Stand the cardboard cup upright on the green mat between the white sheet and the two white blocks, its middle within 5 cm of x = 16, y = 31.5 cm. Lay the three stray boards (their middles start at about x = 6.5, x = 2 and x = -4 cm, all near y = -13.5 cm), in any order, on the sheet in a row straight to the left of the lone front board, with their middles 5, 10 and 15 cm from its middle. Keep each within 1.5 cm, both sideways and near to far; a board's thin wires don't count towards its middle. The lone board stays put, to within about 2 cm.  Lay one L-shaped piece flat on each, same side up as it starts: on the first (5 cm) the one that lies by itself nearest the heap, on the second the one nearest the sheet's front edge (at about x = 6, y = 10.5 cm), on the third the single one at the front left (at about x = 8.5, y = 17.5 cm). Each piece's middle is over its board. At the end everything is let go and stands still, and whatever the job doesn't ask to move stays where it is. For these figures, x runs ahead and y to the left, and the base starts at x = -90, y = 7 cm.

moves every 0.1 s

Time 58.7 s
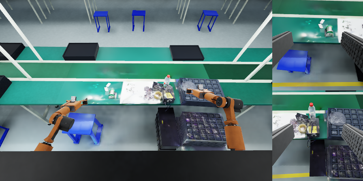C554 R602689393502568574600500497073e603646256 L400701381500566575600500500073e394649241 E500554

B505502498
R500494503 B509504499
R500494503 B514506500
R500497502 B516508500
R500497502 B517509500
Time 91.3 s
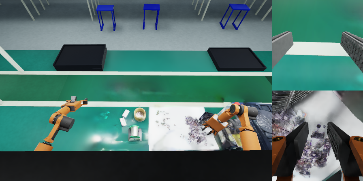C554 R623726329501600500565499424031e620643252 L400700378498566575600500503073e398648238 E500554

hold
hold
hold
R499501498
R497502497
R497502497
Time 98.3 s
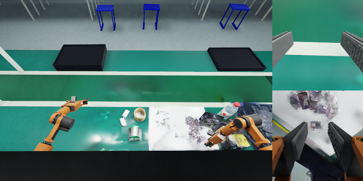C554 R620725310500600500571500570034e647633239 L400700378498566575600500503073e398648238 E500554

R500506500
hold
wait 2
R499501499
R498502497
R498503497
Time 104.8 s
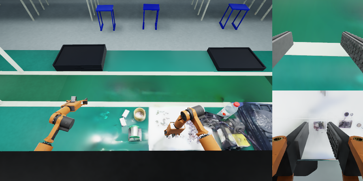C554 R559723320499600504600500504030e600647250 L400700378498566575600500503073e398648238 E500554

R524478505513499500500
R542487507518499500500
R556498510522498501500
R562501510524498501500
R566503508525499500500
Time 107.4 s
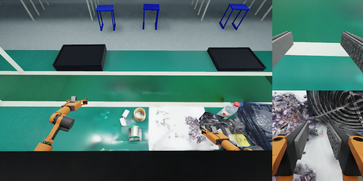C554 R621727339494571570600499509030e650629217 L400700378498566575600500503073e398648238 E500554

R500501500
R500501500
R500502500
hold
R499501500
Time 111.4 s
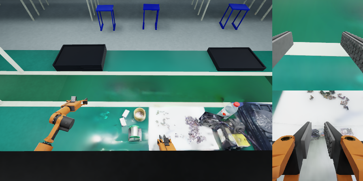C554 R545727321498571570600499504021e574637196 L400700378498566575600500503073e398648238 E500554

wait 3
R501499500
R500498500
R500499500500500500511
R500499500500500500511
R500499500500500500508
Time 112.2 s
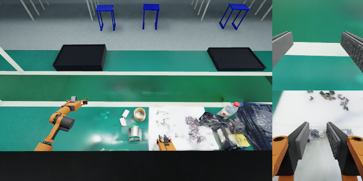C554 R545727321498571570600499504029e574637197 L400700378498566575600500503073e398648238 E500554

hold
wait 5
R502495501497501500500
R505490503494501500500
R514493511487500501490e524518529
R523496520480500501490e524524551
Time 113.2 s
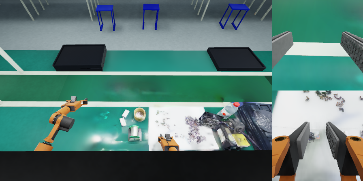C554 R550725323498582557600500503023e578641206 L400700378498566575600500503073e398648238 E500554

R530499525473501500493
R533500528469502500500
R532498528471502501500
R530496530474501501500
R527500526480501500500
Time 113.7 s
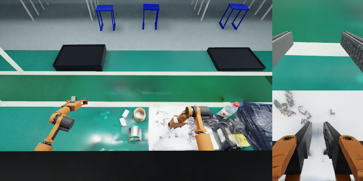C554 R567725337500600509600500501019e580646251 L400700378498566575600500503073e398648238 E500554

R523502524486501500500
R514505514493501500500
R505507505
R501505501
hold
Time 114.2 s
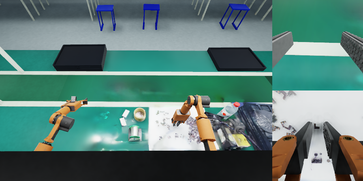C554 R572727342501600499600499500019e583643266 L400700378498566575600500503073e398648238 E500554

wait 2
R499501500
R499503500
R500504500
R499504500
R499503500
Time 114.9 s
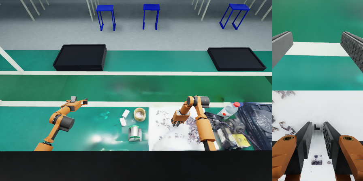C554 R572729342501600499600499500019e583643266 L400700378498566575600500503073e398648238 E500554

R500502500
R500502500
R500500500
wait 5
R500502500
R500503500
R500501500500500500487
R500501500500500500487
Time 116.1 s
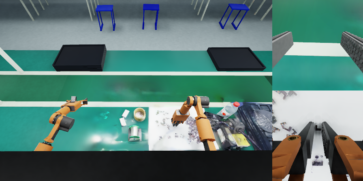C554 R571729342500600500600500501010e583643266 L400700378498566575600500503073e398648238 E500554

R498500500500500500494
R499500499
R499498500
hold
R500492499
R500483498
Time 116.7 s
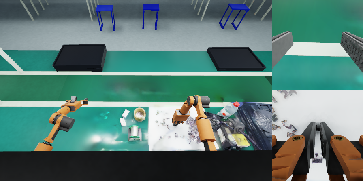C554 R572726341500600500600500500008e583644264 L400700378498566575600500503073e398648238 E500554

R499485483
R498489469
R498496460
R498500457
R499506468
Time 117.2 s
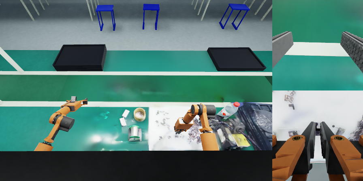C554 R572723324501600499600499500008e583647250 L400700378498566575600500503073e398648238 E500554

R500511481
R499511491
R500510497
R500505500
hold
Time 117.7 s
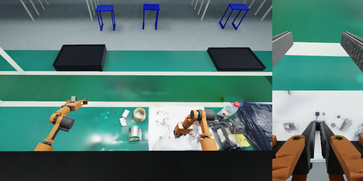C554 R571727320501600499600499500008e583647245 L400700378498566575600500503073e398648238 E500554

hold
hold
R499500502
R499500503
hold
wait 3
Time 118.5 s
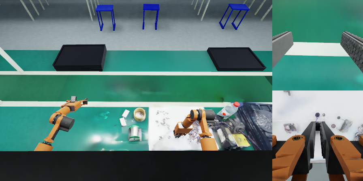C554 R571727321501600499600499500008e583647245 L400700378498566575600500503073e398648238 E500554

R500500500500500500513
R500500500500500500513
R500500500500500500510
hold
hold
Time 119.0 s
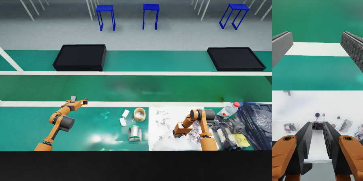C554 R571727321501600499600499500018e583647246 L400700378498566575600500503073e398648238 E500554

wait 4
R498494502500499500500
R496488504500498500500
R486491516500495500500
R476495525500493500500
R476500524500494501500
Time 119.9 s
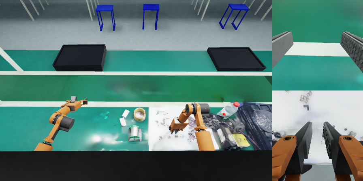C554 R564723328500600499600500508018e580646253 L400700378498566575600500503073e398648238 E500554

R480505522500496501500
R489508513
R496508505
R499505501
hold
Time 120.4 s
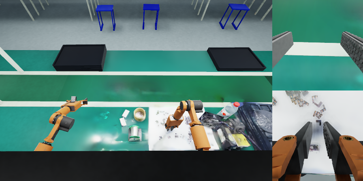C554 R560727332500600499599501511018e578645258 L400700378498566575600500503073e398648238 E500554

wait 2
R500501500
R501503501
R501503501
R500504500
R500503500
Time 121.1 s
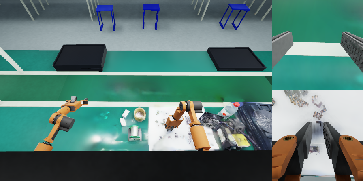C554 R560728332500600499599501511018e578645258 L400700378498566575600500503073e398648238 E500554

R500502500
R500502500
R500502500
R500502500
R500502500
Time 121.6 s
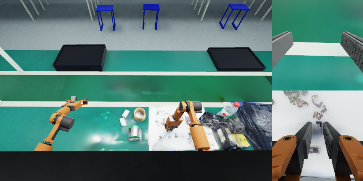C554 R559729332500600499599501511018e578645258 L400700378498566575600500503073e398648238 E500554

R500502500
R500502500
R500502500
R500500500
R500500500
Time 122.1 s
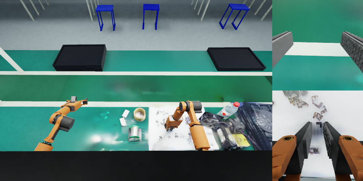C554 R559729333499600499599501510019e578645259 L400700378498566575600500503073e398648238 E500554

hold
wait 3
R500501500
R500501500500500500487
R500501500500500500487
R500501500500500500493
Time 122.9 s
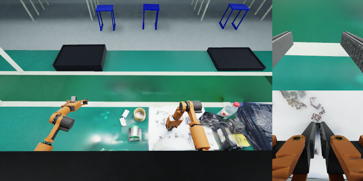C554 R560729333500600499599500510007e578645258 L400700378498566575600500503073e398648238 E500554

R499500499
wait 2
R500494500
R500488500
R498487490
R496486480
